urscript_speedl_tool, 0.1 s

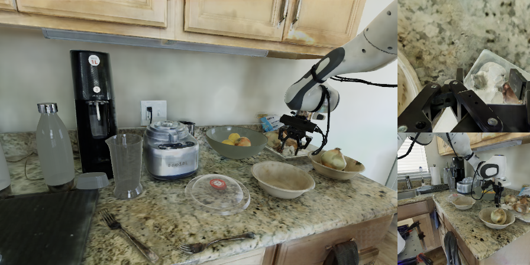R 446 341 848, -7 99 11, -76 -13 64, 60. Camera 394, 2 31 95, 100 -6 0

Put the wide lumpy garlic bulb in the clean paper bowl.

speedl(in_tool([0.001, -0.001, 0.007, 0.00, 0.00, 0.00]), a=5)
rq_move(81)
